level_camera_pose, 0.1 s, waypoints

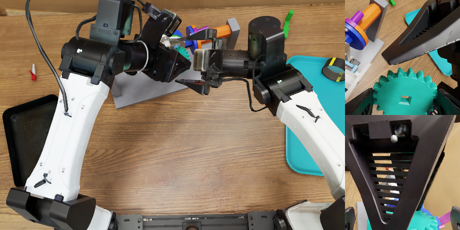R 6 569 326, -95 22 21, 5 -55 83, 89. L -5 566 328, 69 65 31, 65 -38 -66, 59. Camera 908, -2 94 33, 100 2 0
R502642331405522521505445583089 L499642332569565531565462434059

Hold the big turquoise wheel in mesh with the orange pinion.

R501642331405522521506445584089 L499642332569565531565463434047
